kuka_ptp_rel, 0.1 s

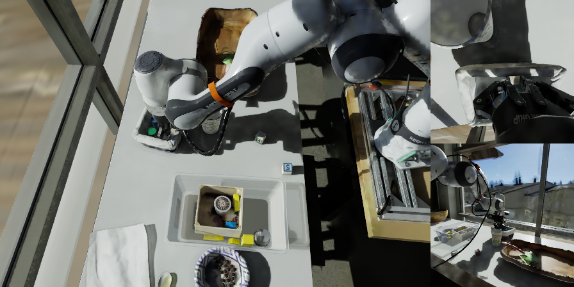R joints -1 56 3 -70 -5 127 17, 749 9 40, -1 -2 -100, 24 97 -2, 30. Camera 560 485 904, 3 -46 -89, -100 -7 0

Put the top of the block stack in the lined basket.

PTP_REL {A1 0.05, A2 -0.07, A3 -0.05, A4 -0.06, A5 -0.06, A6 0.07, A7 0.06}
GRIP(0.3)
